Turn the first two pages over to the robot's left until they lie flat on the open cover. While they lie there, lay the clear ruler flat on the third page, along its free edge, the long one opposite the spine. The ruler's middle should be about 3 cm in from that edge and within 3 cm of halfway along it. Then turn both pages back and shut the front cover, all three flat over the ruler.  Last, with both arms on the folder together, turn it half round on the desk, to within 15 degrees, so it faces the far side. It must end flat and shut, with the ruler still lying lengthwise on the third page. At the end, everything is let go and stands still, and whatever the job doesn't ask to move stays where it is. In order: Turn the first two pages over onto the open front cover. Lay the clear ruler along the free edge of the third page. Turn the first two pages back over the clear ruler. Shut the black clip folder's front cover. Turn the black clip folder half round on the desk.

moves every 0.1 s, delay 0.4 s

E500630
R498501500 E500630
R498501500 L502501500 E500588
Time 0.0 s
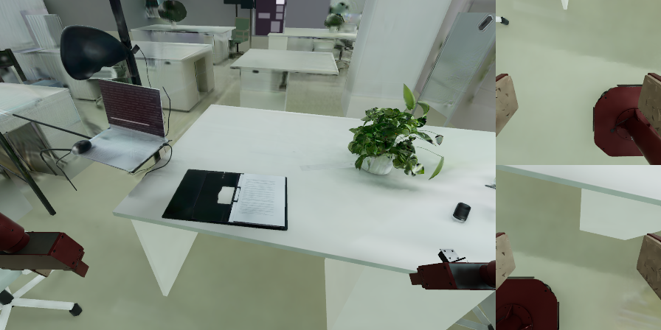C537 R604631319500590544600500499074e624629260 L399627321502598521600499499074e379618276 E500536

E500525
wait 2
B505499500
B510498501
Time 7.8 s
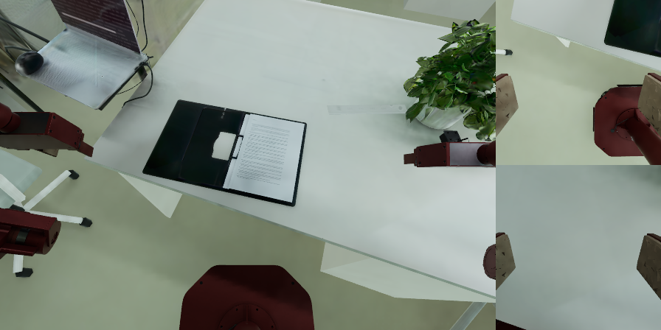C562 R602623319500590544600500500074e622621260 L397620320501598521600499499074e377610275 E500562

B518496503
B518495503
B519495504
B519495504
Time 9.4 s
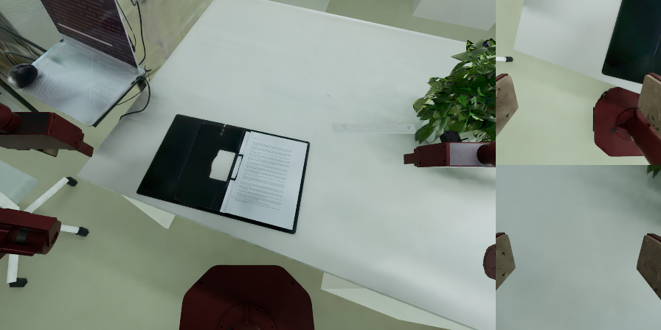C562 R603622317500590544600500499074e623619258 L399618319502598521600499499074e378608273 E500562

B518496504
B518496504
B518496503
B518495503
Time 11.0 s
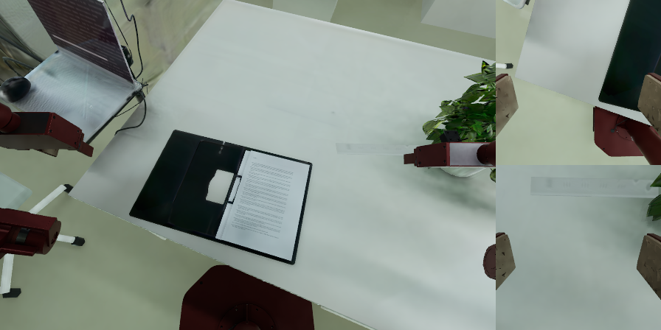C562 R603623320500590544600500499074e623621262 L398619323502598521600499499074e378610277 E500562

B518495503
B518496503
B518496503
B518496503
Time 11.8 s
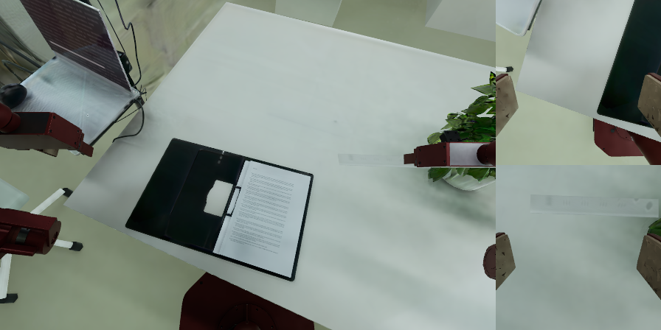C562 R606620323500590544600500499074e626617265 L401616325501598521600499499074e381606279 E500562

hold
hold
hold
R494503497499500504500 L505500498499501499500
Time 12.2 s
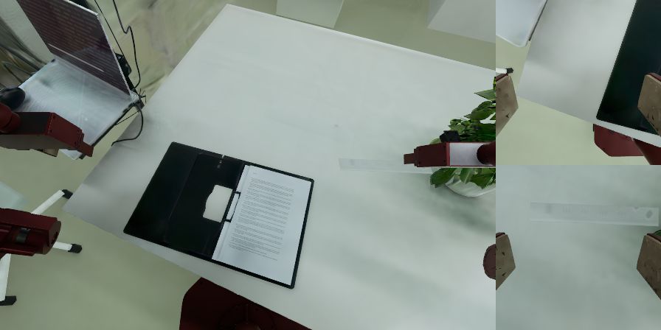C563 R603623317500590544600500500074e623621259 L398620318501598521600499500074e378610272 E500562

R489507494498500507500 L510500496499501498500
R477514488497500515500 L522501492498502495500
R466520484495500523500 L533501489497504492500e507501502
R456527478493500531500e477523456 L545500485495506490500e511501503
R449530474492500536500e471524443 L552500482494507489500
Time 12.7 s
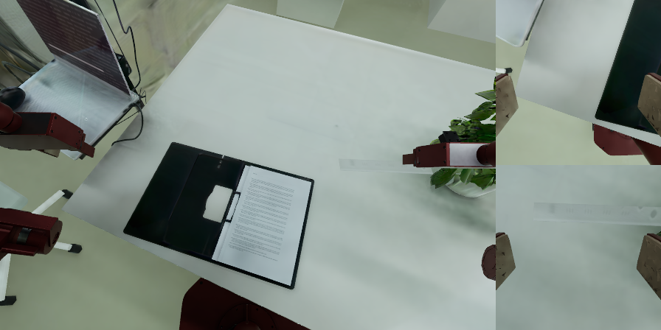C563 R601624316497590544600503500074e621622257 L399620317502598520600498499074e379610272 E500562

R447531471492499538500 L558501481494508487500
R447529473492500538500 L557501481494507487500e519506498
R451528474492501535500 L558500480494507487500e514505497
R456525476493500531500 L556500480494508487500
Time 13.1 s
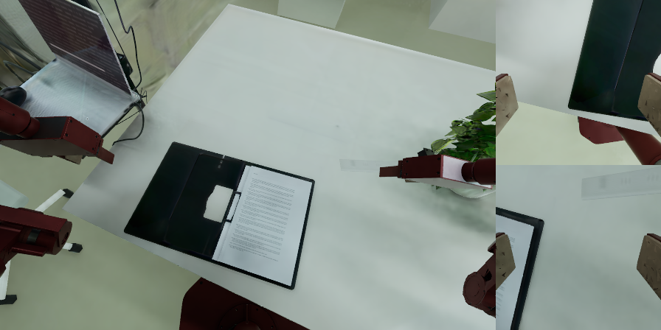C563 R585633309463586537592540499074e612629243 L415620312516598514599485494074e384611273 E500562

R463521483494500523500 L557500480494507487500
R468518490496500516500 L558501479494507487500
R470517499498500509500 L557501480494507487500e519508490
R470517504499500504500 L556500480494507487500e515507490
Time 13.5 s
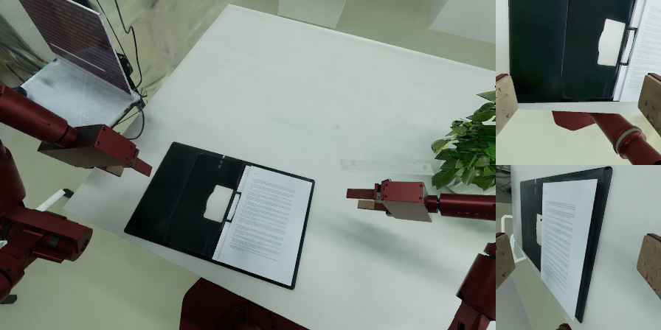C563 R566644299427562529563577494074e598635222 L436620306533594505594468487074e393613273 E500562

R477512506 L547500483495506489500
R484508504 L539500485496505491500
R492504502 L525500491497503495500
R497501501 L516500494498502497500e495500501
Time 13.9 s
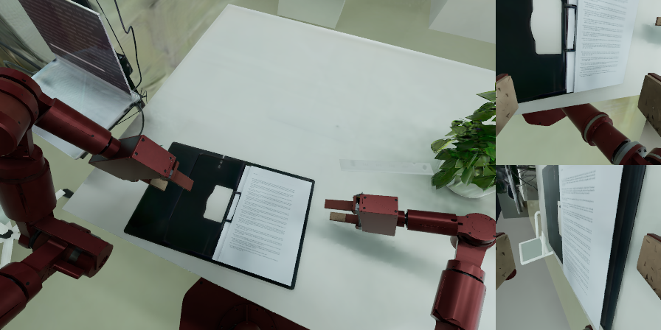C563 R551653295413543525541590488074e586635213 L464620296552585491582447480074e405617269 E500562

L507500498e490499502
hold
hold
hold
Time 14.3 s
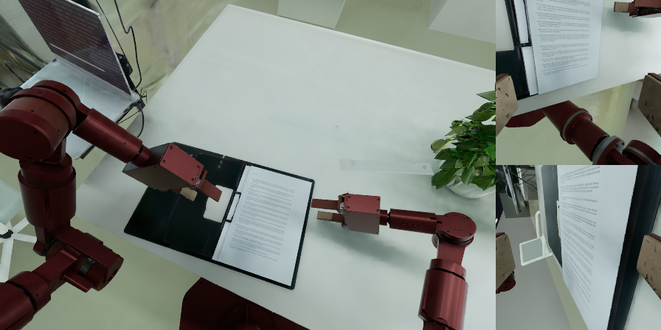C563 R545656296413542525540591488074e582634212 L478620291561578483575437478074e410619266 E500562

R497506500
R493511499
R489513501
R487513503
R487508504
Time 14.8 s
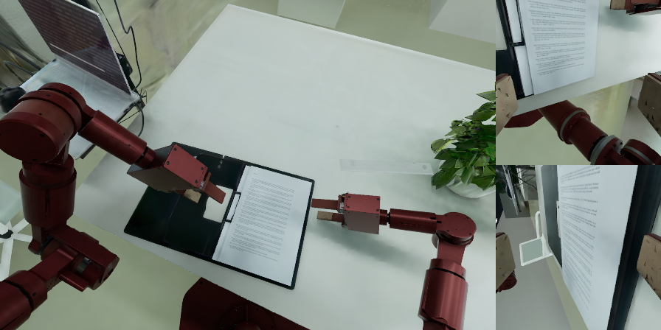C563 R545656296413542525540591488074e582634212 L479620291561577482574436478074e408619267 E500562

R488504503
R488502503
R489500503
R493499502
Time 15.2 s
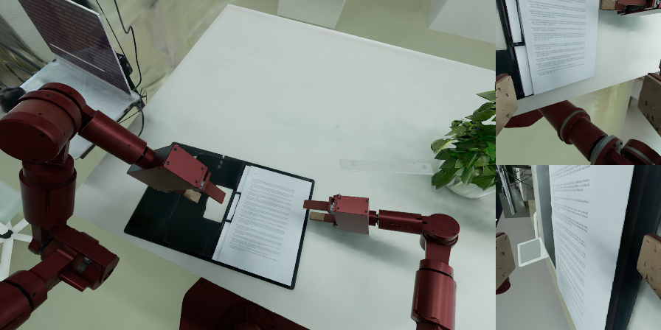C563 R540662297413542525541591489074e580634212 L479620291561577482574436478074e408619267 E500562

R497499501e505501499
R499496500e507502498
R501494500
R500489500
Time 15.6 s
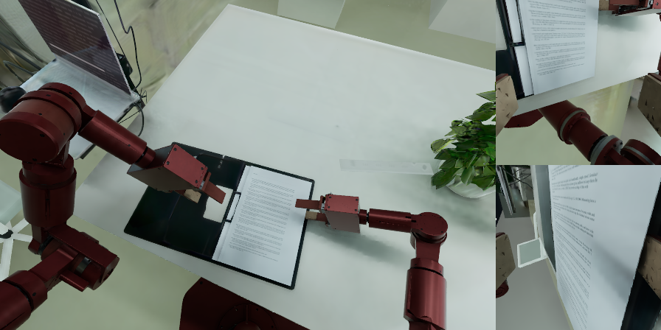C563 R536662298413542525541591489074e578634212 L479620291561577482574436478074e408619267 E500562

R499485500
R499483501
R498483501
R498491500
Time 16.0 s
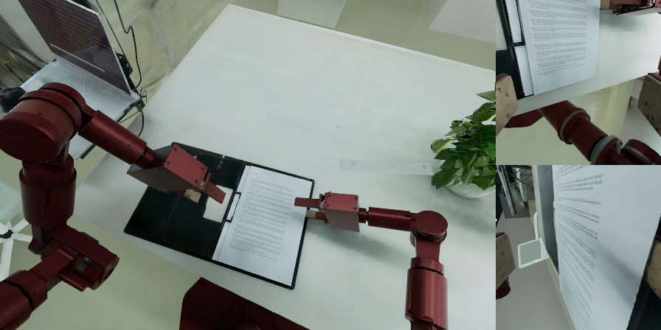C563 R535661299413542525541591488074e579634212 L479620291561577482574436478074e408619267 E500562

R499498500
hold
hold
R494489502499500499500 L499502499
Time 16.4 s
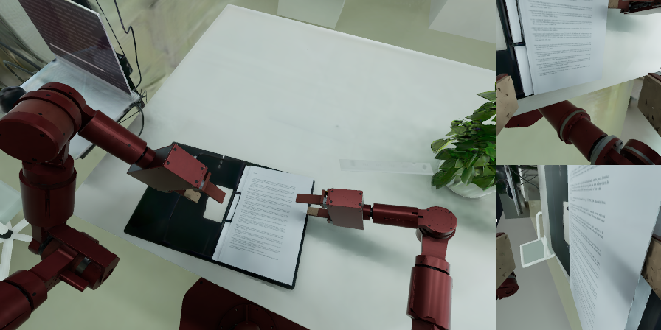C563 R535654299413542525541591488074e578634213 L479620291561577482574436478074e408619267 E500562

R488479503499500498500 L499503497
R484470505500500496500 L500502498
R482466505499500495500 Le489499502
R477462507499500495500e496499524 Le487498504
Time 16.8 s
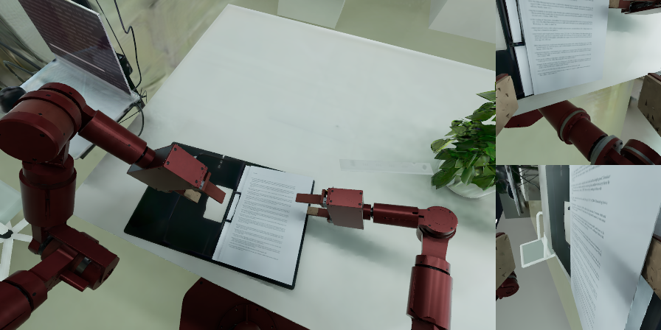C563 R534653299413543525541590488074e578634214 L479620291561577482574436478074e408619267 E500562

R472459509499499494500e496498531
R466461511500499493500
R462465513499500493500
R455469513499499493500
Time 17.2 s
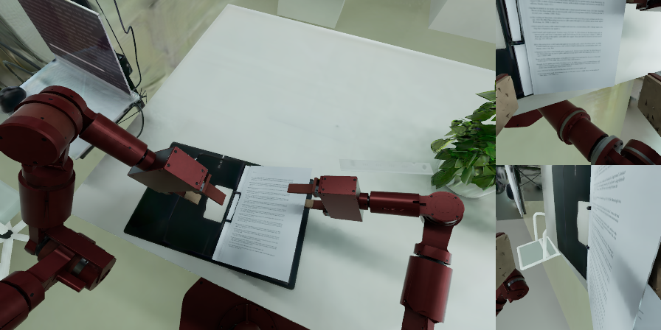C563 R527640301416548524546588485074e574633220 L479621290561577482574436478074e406619266 E500562

R452473514499499493500e487486542 Le490498502
R452482514499500494500e493487538 Le490498503
R452488516500500493500
R453494513499500494500
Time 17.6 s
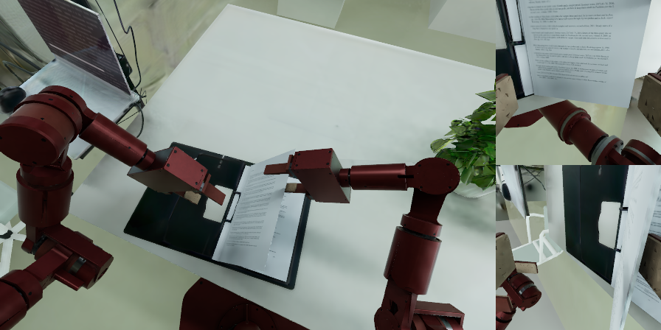C563 R512625306421557523554582483074e567629234 L479621290561577482574436478074e405619267 E500562

R455497513499499496500e490484526
R466502510499499497500e501489525
R477503508501500497500
R494502502500500497500 L494502501
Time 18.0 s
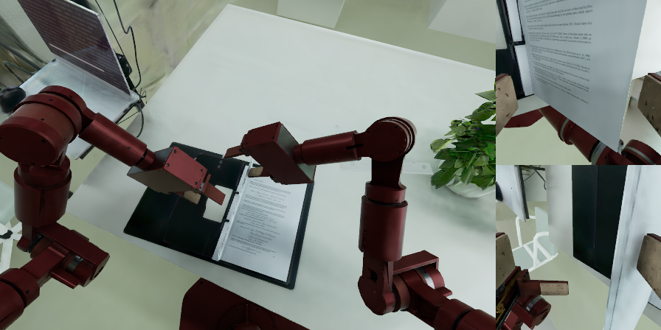C563 R491618312427565522562576482074e561623249 L479621290561577482574436478074e403618268 E500562

R509500497499500497500e515500514 L488504503e486501498
R528500495498502495500e525503516 L478511507e478504493
R542502494497502493500 L469517509
R551507501494508493500 L465524510499499499500
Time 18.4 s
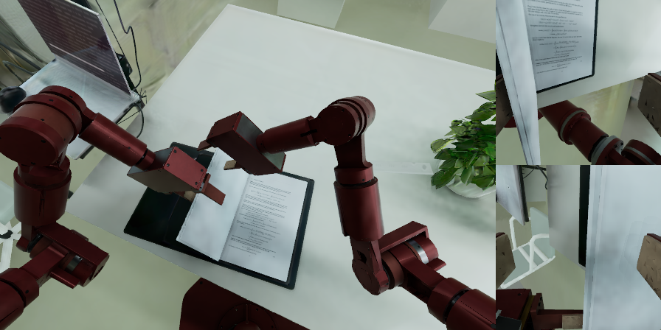C563 R479619315430568521565573481074e558618256 L479621290561577482574436478074e403618268 E500562

R557511508492514492500 L461530511499499498500
R562515513491518492500 L464536510499499498500
R566517517490521492500e528503508 L468540508499499498500
R568518518489522492500e528501510 L473543506499499498500
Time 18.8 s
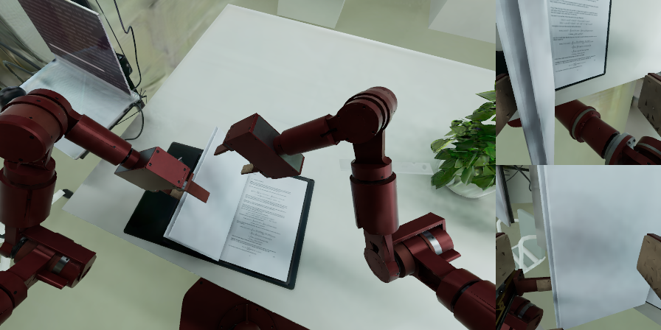C563 R492620313437575520571566475074e566619261 L468627293561577482574436478074e394620264 E500562

R568518517488522491500 L478544506498499498500
R567518517488523491500 L485541504
R567518517489523491500 L490538502
R567517517489523492500 L493531501
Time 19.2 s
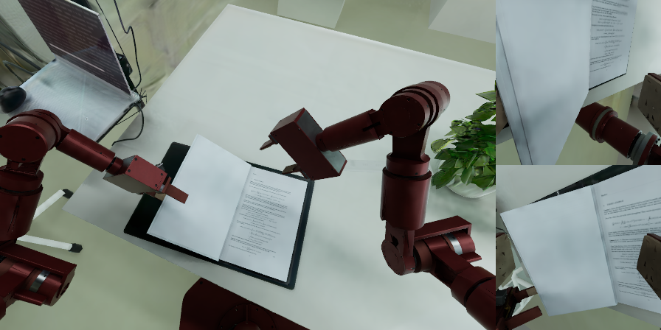C563 R515625318450583523568555451074e575621263 L456640297564575482572434478074e384623256 E500562

R567517517488524492500 L495525501
R566517517488523491500e517492511 L490513503
R567517517489522491500e517491512 L483503505501500502500
R561515515490520493500 L479499506503500509500
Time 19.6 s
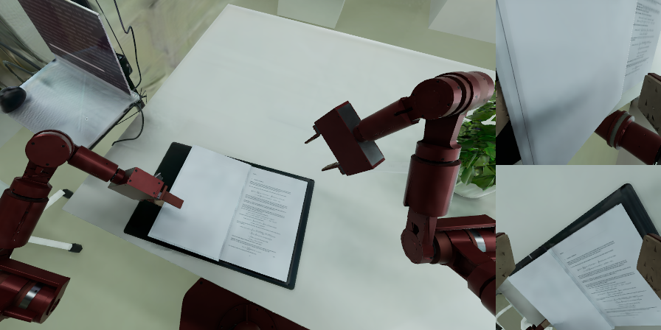C563 R547634326472593521549533419074e586620268 L448658299565573481570432479074e380626248 E500562

R558514514490519493500 L478499507504500514500
R549515512492516494500 L474497508507500523500
R538515510495512496500 L471496509509500530500
R527523507496509497500 L470500509509503530500
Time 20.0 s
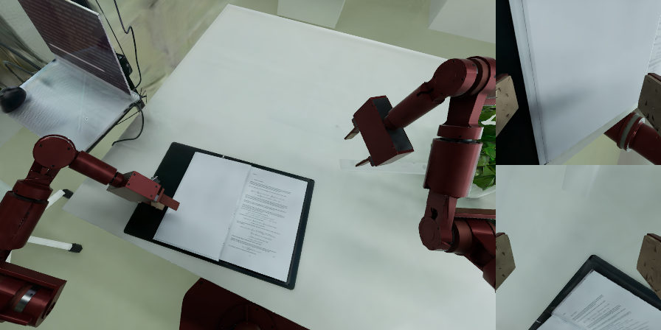C563 R575641333490599511521513403074e594616273 L443664300563576482573435479074e378625247 E500562

R518531504497506498500 L469504509508506528500e506492517
R508525502 L475509507505507519500e503495509
R503518500e494506494 L482512504502508510500
R500509500e493504496 L490508501500504504500
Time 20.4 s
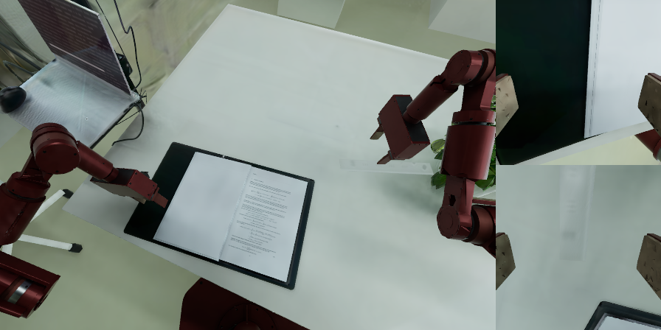C563 R594648338499600502500502400074e601613276 L432663303532594490591467474074e376622253 E500562

R499503499 L497502500
hold
hold
R500505500
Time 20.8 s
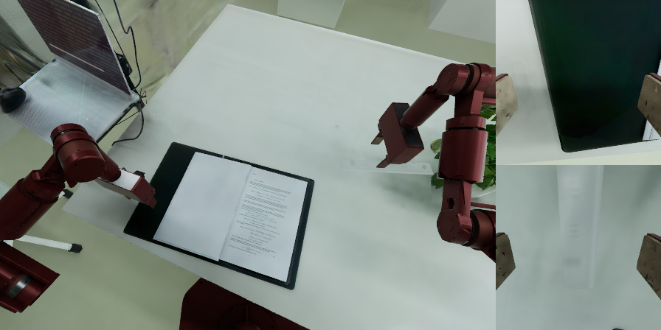C563 R598657339500600500496500400074e602614275 L422666305507600494593491463074e376620257 E500562

R500510500
R500521500
R500530500
R499529499
R500525499
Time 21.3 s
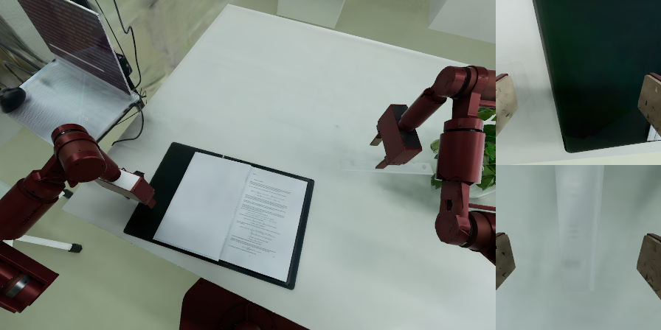C563 R598659339500600500496500400074e601615274 L422667305507600494593491463074e376620257 E500562

R500518499
R500513499
R500506500
hold
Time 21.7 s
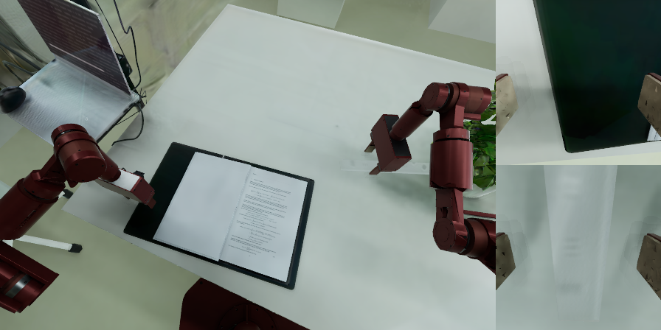C563 R598670340500600500496500400074e601617271 L422667305507600494593491463074e376620257 E500562

hold
hold
R500501499500500500460
R500501499500500500460
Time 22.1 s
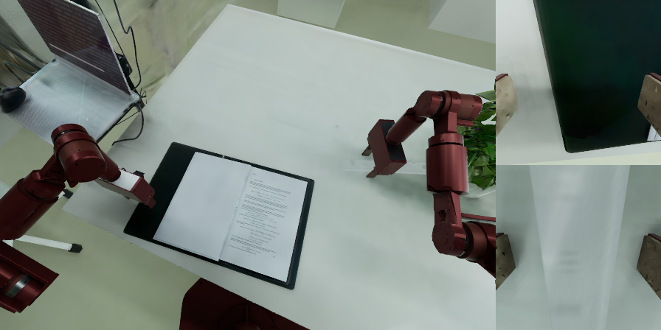C563 R598674339500600500496500400074e600618270 L422667305507600494593491463074e376620257 E500562

R498502498500500500482
R499499499500500500490
R500499499500500500491
R500500499500500500491
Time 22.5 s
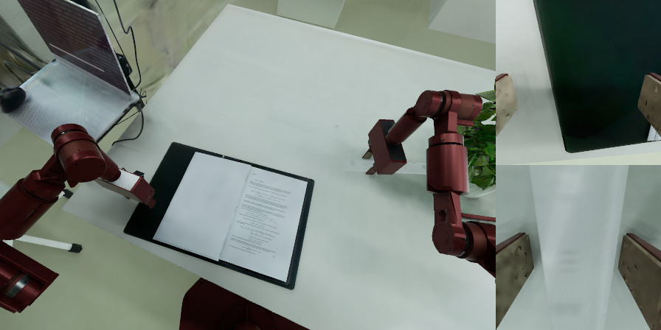C563 R598674339500600500496500400047e600618270 L422667305507600494593491463074e376620257 E500562

hold
hold
hold
R500494500
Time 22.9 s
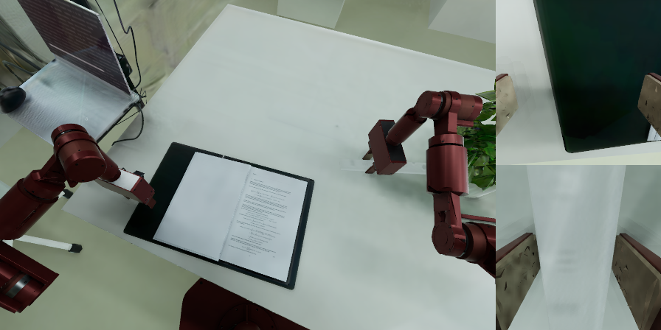C563 R598674339500600500496500400043e600619270 L422667305507600494593491463074e376620257 E500562

R500488500
R496483497500498500490
R492480494500496500490
R485487487500493500490
R478494482500490500490
R467498472500484500490
